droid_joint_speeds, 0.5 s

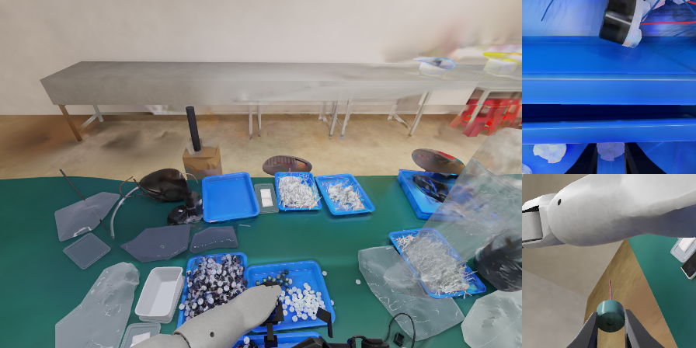R joints -15 -53 67 102 -84 -13 44, 317 -18 304, 0 100 1, 49 1 -87, 18. L joints 32 16 -72 -57 -72 -35 53, 493 21 16, -1 -1 -100, -7 100 -1, 18. Torso joints -50. Base. Camera 155 60 991, 78 -1 -62, 0 -100 1

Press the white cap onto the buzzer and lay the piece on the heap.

[0.00, 0.00, 0.00, 0.00, 0.00, 0.00, 0.00, 0.86, -0.01, 0.04, 0.03, -0.14, 0.08, 0.00, 0.13, 0.85, 0.000, 0.000, 0.000, 0.000]
